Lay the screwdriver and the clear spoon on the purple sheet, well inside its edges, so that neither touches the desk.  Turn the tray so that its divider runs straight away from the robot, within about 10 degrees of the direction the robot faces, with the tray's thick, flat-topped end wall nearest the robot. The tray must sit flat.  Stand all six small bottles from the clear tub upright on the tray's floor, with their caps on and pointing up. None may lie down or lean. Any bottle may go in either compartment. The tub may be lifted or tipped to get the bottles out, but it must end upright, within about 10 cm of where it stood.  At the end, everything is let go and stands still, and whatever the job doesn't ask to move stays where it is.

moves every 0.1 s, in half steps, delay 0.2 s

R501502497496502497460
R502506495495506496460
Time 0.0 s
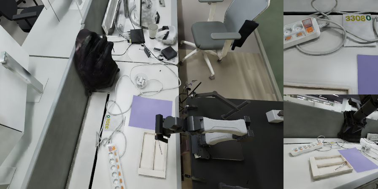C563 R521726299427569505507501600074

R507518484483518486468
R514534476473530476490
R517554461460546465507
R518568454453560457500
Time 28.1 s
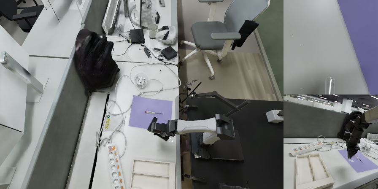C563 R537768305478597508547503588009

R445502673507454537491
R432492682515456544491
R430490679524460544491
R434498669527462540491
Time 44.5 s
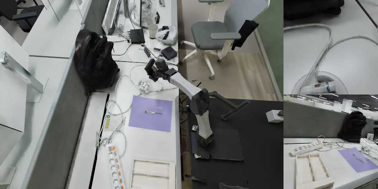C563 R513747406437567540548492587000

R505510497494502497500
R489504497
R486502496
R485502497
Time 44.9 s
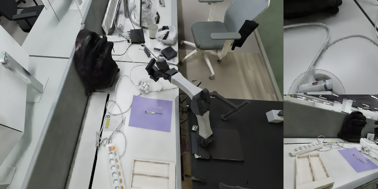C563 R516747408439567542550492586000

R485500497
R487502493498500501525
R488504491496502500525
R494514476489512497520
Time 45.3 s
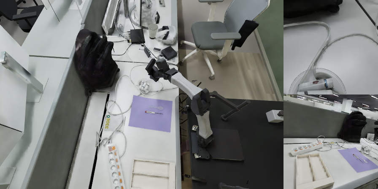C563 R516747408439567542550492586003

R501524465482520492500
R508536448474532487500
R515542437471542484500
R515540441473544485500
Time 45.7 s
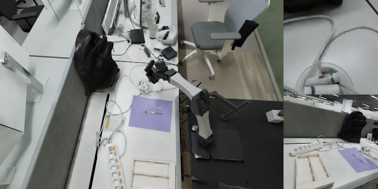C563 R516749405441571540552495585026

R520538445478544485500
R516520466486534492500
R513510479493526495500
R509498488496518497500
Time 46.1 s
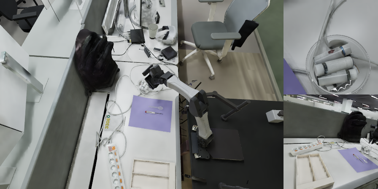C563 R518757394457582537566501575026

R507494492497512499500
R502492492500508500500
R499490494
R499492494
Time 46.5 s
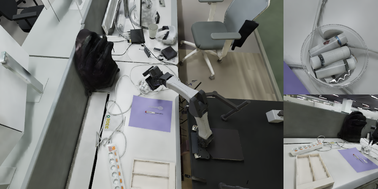C563 R519758393462585538572501570026

R499492494
R499492494
R498490497
R497488499
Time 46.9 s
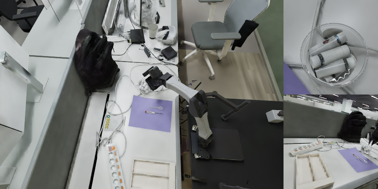C563 R519759392463585538573501568026

R498492501
hold
hold
hold
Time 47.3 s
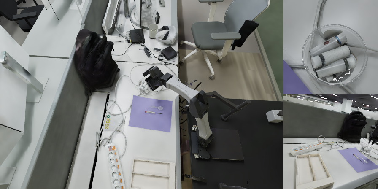C563 R519757392463584539574501568026

hold
R499504507
R497506515499500503500
R491514546503504510500
R484522573506508515500
R480536600505510518500
R484556619503514517500
R485566621501514518500
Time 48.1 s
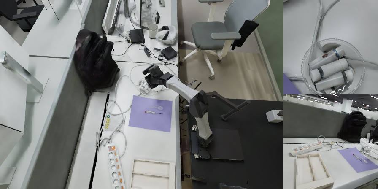C563 R516755398458579545574501567026

R482566615501512518500
R483558589500508516500
R485550568499506514500
R494550538496504509500
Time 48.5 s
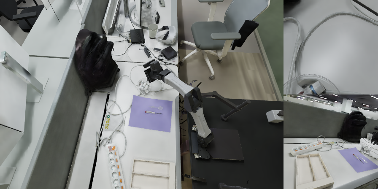C563 R514761416455573552579505561026

R495550524497502506500
R501560513
R507576505493500499500
R515598494486500496500
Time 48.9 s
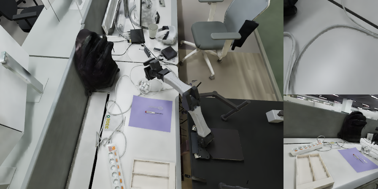C563 R511763422453569555580508559026

R517602490485500494500
R517594493488500495500
R517592493488500495500
R517584493488500495500
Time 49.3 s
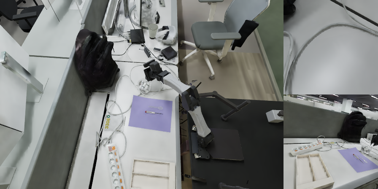C563 R511768422452567556580508559026

R513574495488500495500
R512564498489500497500
R512562498489500497500
R511562496488500495500
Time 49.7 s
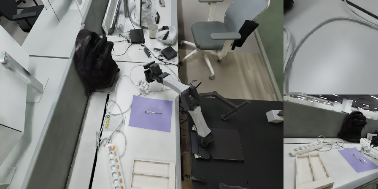C563 R511772421452568556580508559026

R513562495488500495500
R514562497488500495500
R514556497489500497500
R511540499492500498500
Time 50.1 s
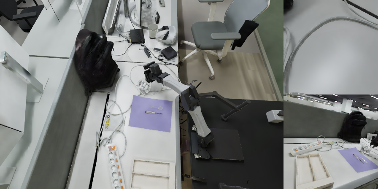C563 R511773421452568555580509559026

R507518501
hold
R497494499
R497496499
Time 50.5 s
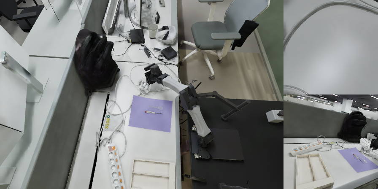C563 R513780421453571552580510559026

R498494501
R497496499
R498496501
R498494501
R498494501
R498496501
R498494501
R498494501
R498494501
R498496501
R498496501
R498496501
R498494501
R498496501
R498496501502500499474
R498496501502500499474
R499496503502500499489
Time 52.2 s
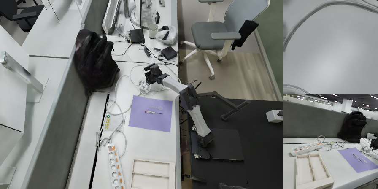C563 R513780421453571552580510559018

R502496503502500499494
R501496502502500499494
R501496502500500500494
R501496502
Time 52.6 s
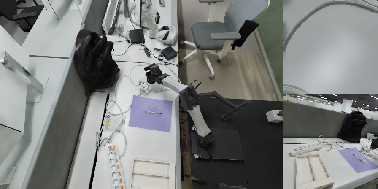C563 R513780421453571552580510559006

R498496501
R498496501
R499496503
R499496503
R497496502
R497496504
R497496504
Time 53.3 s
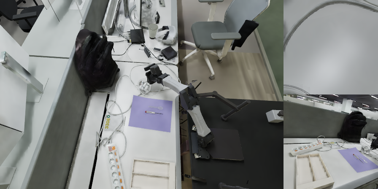C563 R513780421453572552580510558006

R497496504
R497496504
R497496504
R497496504
R497496504
R499498503
R498498501
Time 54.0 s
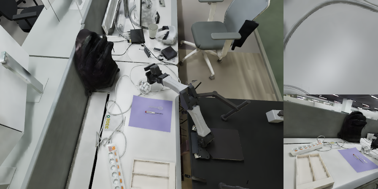C563 R513780421453572551580510559006

hold
R498494501
R500490500
R502476499
R503462496
R505438493
R505416493
R511390487506500503494
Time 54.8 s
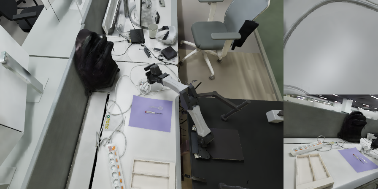C563 R514780420454573551581510558006

R515364482508500507494
R519338473514498508494
R525324463515496510494
R526342440513484502494
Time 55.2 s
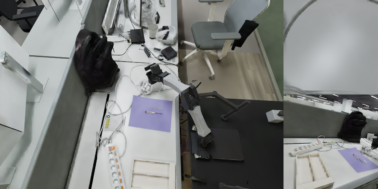C563 R516777418457577548581509558006

R523372423510474494494
R512416402509458483494
R499446386510444476494
R483460370512432473494
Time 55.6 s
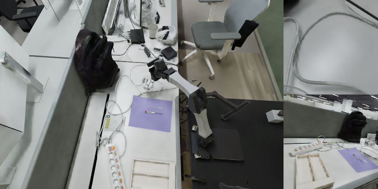C563 R521754412455574550578504563006

R478462366512426473494
R483456370515424473494
R488454379517424477494
R492458383520424478494
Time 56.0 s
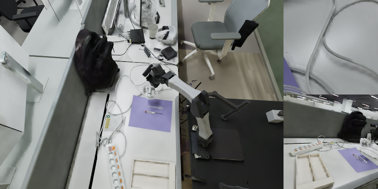C563 R518752393455581537554492584006

R496466381518422479494
R497478380517422477494
R497484380517422477494
R498490382516422480494
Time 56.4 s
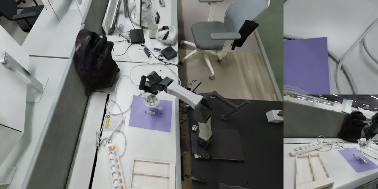C563 R516749378454585527522481596006

R501494383516422480494
R505496385516422480494
R506500387517422481494
R507504393520426482494
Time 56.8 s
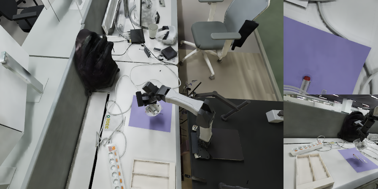C563 R513751358458590513475475594006

R510508398523432483494
R513512413535448481494
R517516429547462481494
R520518450559480483494
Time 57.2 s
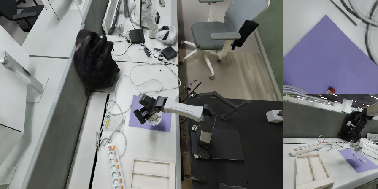C563 R510753342462593505444473578006

R529518466568492483494
R534516479574502484494
R538514486576508485494
R537516493575512486494
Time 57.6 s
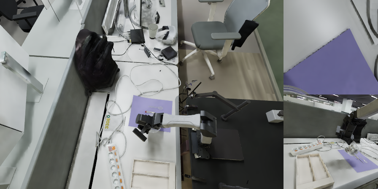C563 R507760327467592522427460555006

R537524497574512484494
R539532501572512481494
R542530502570512482494
R538518502567510485494
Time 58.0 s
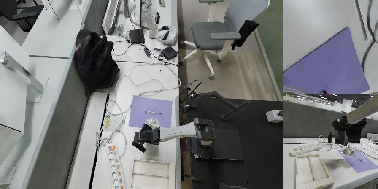C563 R506763322469581550425447540006

R534508504564508487494
R532498505559508488494
R528490505556506489494
R523478503551504492494
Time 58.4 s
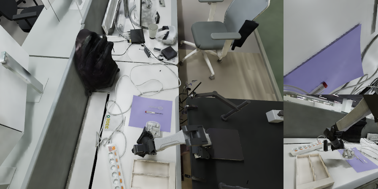C563 R508769319475567570423443527006

R512468500548502496494
R506464499545502498494
R505466497542502497494
R509466500539500496494
